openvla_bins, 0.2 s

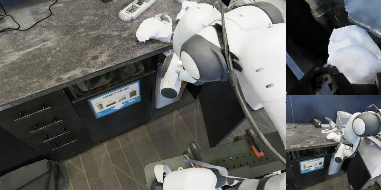R 179 -224 1082, 21 -64 74, -73 39 55, 49. Camera 685, 0 -52 -85

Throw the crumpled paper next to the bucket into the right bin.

126 115 144 137 119 127 28
